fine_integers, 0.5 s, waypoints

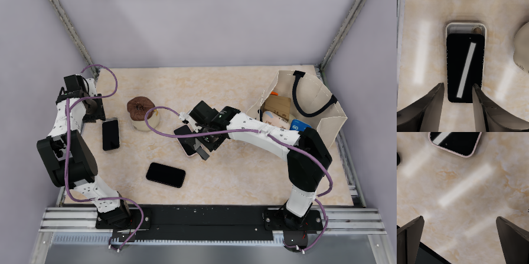R 240 -13 118, 22 27 -94, 77 -64 0, 86. L 373 435 125, 48 13 -87, 24 -97 -1, 36. Camera -163 -5 955, 49 4 -87, 1 -100 -4
24039,-1337,11774,-26678,-12507,-4855,8640,37265,43496,12500,-29434,-3585,-7796,3563

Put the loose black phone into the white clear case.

24047,-1377,11752,-26695,-12476,-4819,8640,33408,41962,11779,-26829,-3115,-13824,7522
